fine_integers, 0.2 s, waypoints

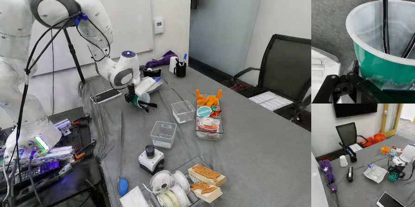R 498 145 32, 9 29 -95, -90 -39 -20, 74. Camera 257 -727 611, 32 76 -57, 90 -44 -7
49751,14533,3167,-23993,15344,1184,7441

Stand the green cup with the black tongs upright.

48127,14194,7884,-25226,15786,-1291,7347
